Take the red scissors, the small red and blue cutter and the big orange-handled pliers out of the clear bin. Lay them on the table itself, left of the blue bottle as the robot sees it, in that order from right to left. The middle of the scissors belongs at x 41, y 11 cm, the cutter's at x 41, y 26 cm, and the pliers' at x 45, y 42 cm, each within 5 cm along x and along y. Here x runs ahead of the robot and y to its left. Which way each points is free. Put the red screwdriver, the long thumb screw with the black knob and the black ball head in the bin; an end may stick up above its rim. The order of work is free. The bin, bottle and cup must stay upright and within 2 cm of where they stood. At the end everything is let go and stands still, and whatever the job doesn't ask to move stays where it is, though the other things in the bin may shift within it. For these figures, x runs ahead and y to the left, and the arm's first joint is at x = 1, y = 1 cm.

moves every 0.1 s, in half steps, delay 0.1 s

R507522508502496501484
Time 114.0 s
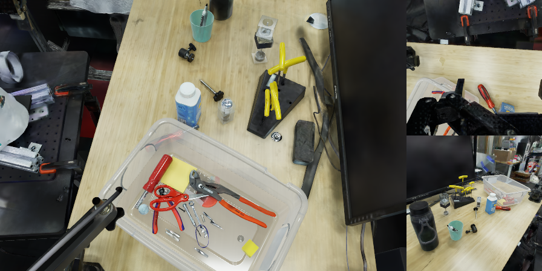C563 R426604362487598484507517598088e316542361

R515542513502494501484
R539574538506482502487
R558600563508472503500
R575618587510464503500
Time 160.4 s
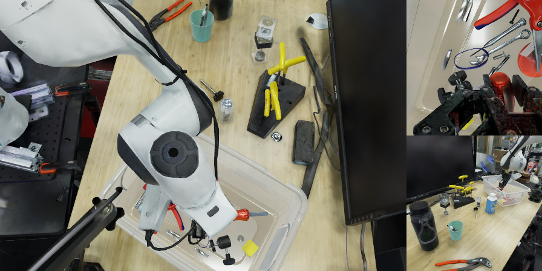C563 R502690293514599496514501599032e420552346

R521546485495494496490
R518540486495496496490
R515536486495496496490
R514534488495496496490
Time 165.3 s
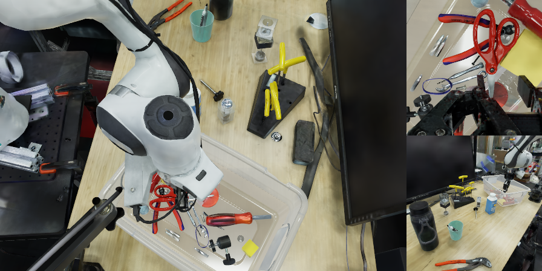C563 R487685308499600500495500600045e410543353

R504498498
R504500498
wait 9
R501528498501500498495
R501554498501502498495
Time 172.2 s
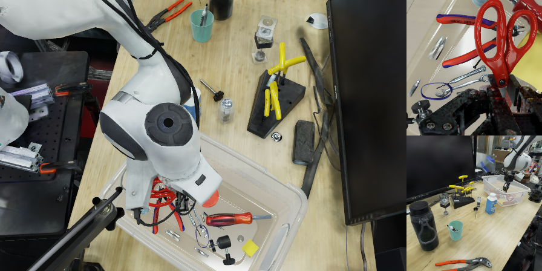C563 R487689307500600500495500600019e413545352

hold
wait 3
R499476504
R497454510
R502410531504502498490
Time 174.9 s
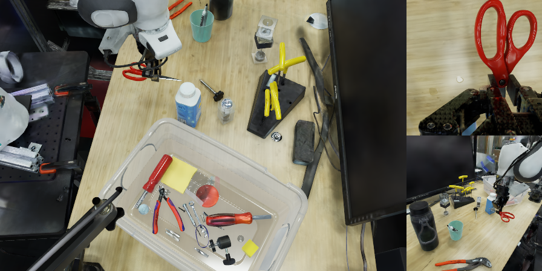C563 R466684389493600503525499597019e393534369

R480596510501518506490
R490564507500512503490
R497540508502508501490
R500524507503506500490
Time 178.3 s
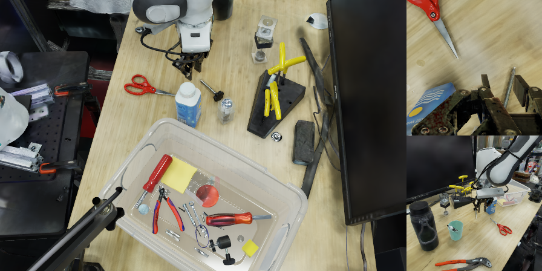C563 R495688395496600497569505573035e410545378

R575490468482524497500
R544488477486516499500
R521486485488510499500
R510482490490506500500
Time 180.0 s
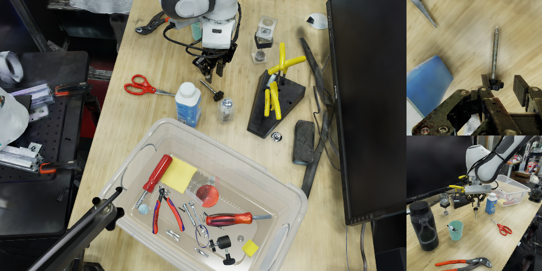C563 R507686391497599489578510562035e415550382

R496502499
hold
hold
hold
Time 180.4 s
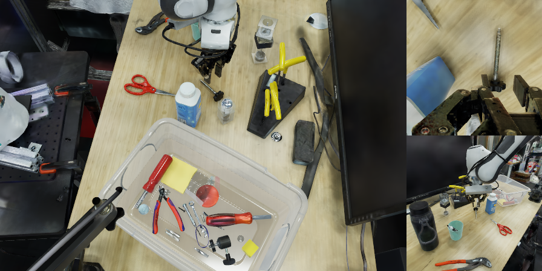C563 R507687390496599489578510562035e415550382

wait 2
R503528500501500498493
R502554497501502498493
R504574495501502498495
R506588495
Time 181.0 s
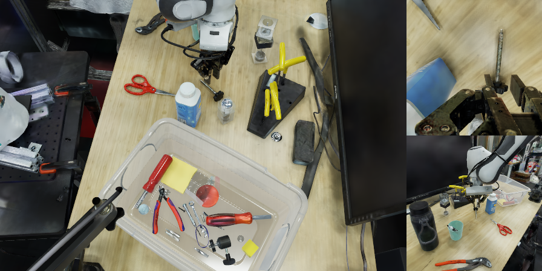C563 R506688390496599488578510562028e416551382

R512580497
R514568498
R517548500
R519534504504504498500
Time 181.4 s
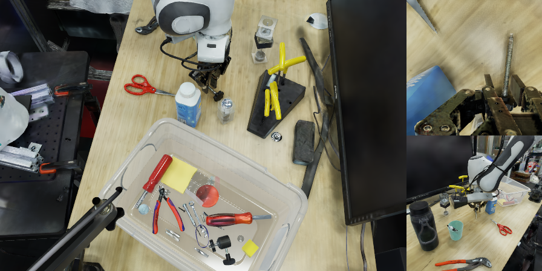C563 R504698389496599487577511563028e419554384

R521524505504504498500
R521520505504504498500
R521518505504504498500
R521518505504504498500
R521518505504504498500
R521518505504504498500
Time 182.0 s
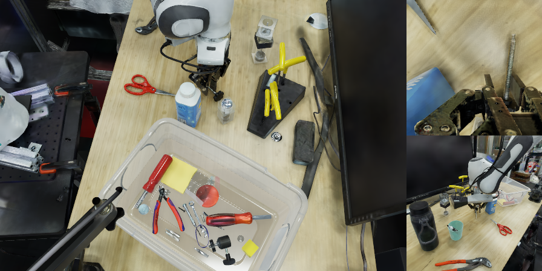C563 R504699388497599487577511563028e420555384

R516518505504504498500
R512516504
R508510503
R503502502
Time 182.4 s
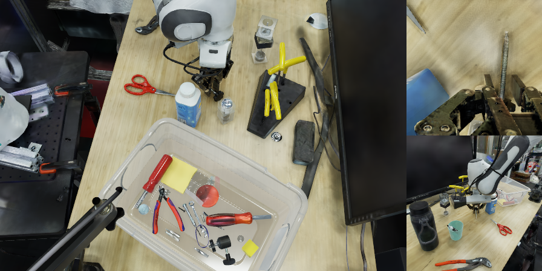C563 R506701389497599489579509561028e422557384

hold
R497494500
R496496499
R496496499
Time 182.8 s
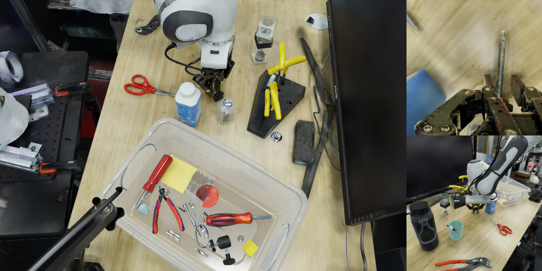C563 R507702389498599489579509561028e422558384

R496496499
R496496499
R496496499
R496496499
R496496499
R496496499
R496496499
R496496499
R496496499
R496498499
R496498499
R496498499
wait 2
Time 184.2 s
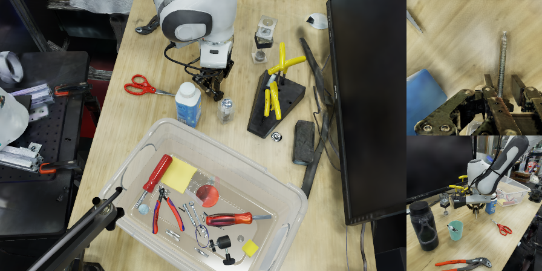C563 R507701389497599489578509561028e422558384

hold
hold
hold
R503502500500500500472
R504502501500500500472
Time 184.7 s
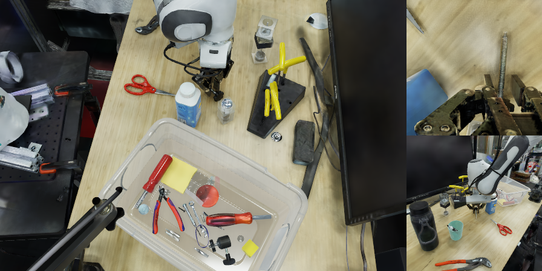C563 R507701389497599489578509561026e422557384

R504502501500500500476
R504500501500500500486
R504500501500500500493
R504500501500500500493
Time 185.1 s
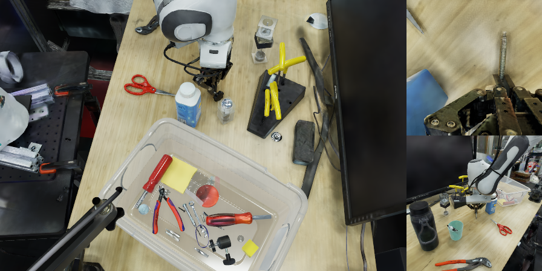C563 R507701389497599489579509561007e421557384

R505482504500500500493
R505464504
R505444506
R502428507
R499442504
R497462500
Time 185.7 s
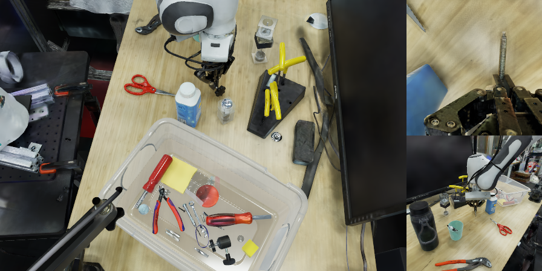C563 R508695390498600490579508561007e419555383

R495484496
R494498495
R495502494
R498500493
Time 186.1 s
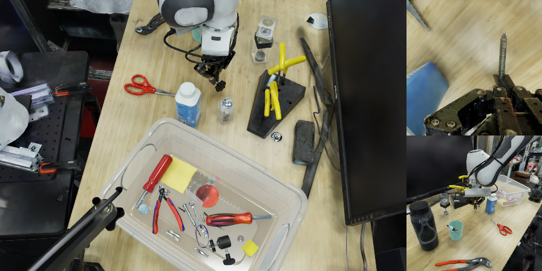C563 R507691391497600491579508561007e418552382

R502500494
R502498497
hold
hold
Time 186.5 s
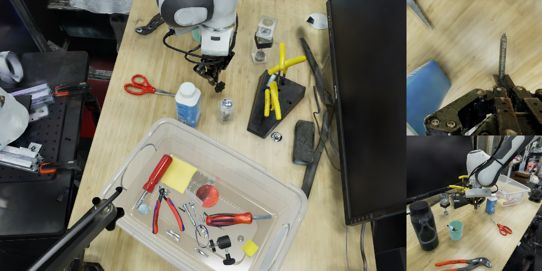C563 R507691390497599489578509562007e417552382

hold
hold
R500476500
R497450498502504501493
R494418481503510500493
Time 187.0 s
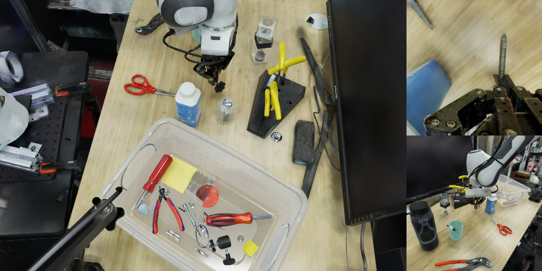C563 R507691390497599489578509562007e417552382

R490394466504518498493
R490388429504526498493
R487394399504530498493
R486410366506534499493
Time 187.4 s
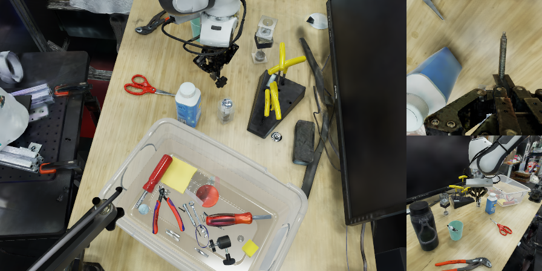C563 R508677384497599490584508554007e411546378

R489422346506536499493
R487434332506538499493
R485442331506538499493
R481454333506536499493
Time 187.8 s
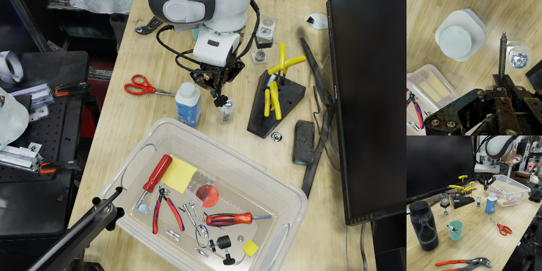C563 R507664359495599491592508537007e406540370

R478464337506534499493
R473482337507532498494
R473496337508532499493
R473522344508532499494
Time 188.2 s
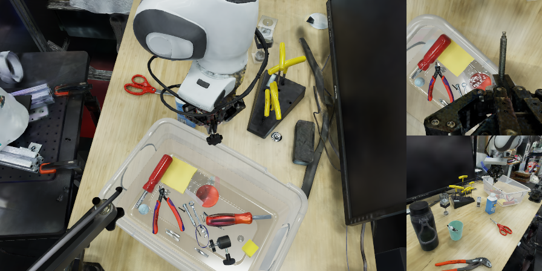C563 R503659331493599492598508518007e404538362

R477542352508532499494
R484578359506534499493
R493606361501536498493
R504628362498536499493
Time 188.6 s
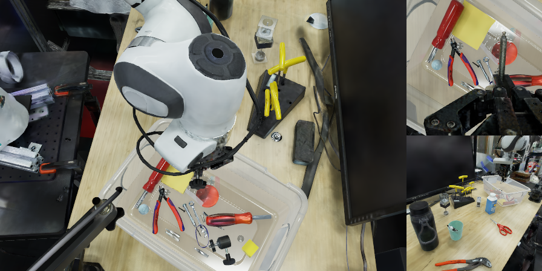C563 R495663308491599496600509499007e407540356

R510642361496536499494
R517642386494530498494
R520638408495522496493
R524622443496514495493
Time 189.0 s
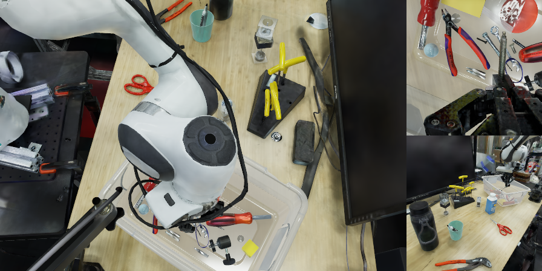C563 R490681289488599496597511480007e418549352

R528606468499506494493
R529580484500502493494
R530558490501500491494
R527542490501500491494
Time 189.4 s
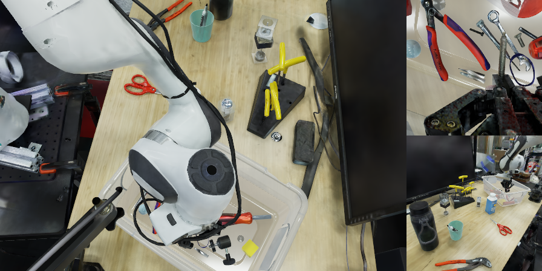C563 R490694285486599495596512476007e426558349

R526532492503500492494
R524524491503500492493
R524522491503500492494
R523520492503500492494
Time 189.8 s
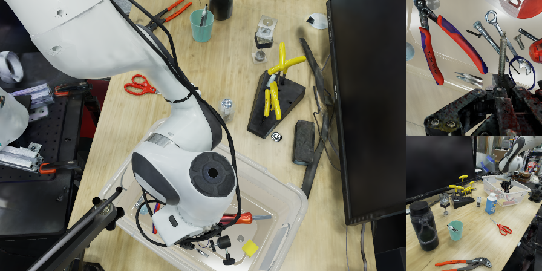C563 R490697285486599494596512476007e427560349

R522520494503500492494
R522520494503500492494
R522520494503500492493
R518518493502498494493
